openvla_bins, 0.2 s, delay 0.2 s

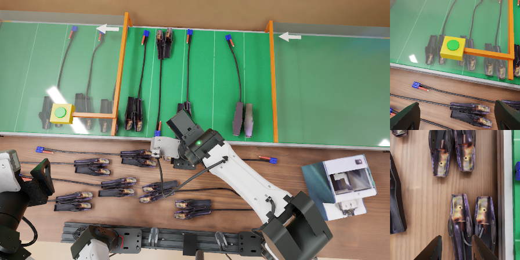R -60 77 776, -42 21 88, 5 -96 26, 27. L -371 83 566, -15 -58 80, 99 -16 7, 64. Camera 858, 2 -25 -97

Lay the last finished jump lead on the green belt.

148 129 132 128 124 129 71 128 128 128 128 128 128 175
